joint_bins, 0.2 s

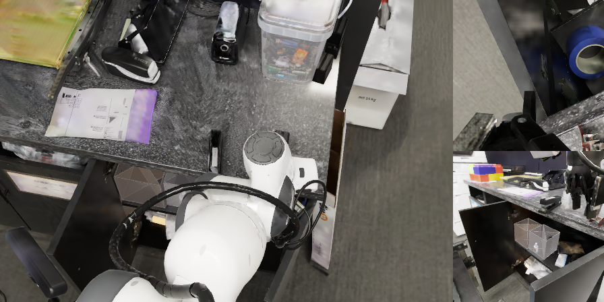R joints -11 18 1 -122 -13 153 32, 620 -116 73, 20 -13 -97, 52 86 -1, 62. Camera 87 -118 1139, 51 13 -85, 25 -97 1

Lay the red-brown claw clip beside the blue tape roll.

133 138 125 145 121 134 132 181
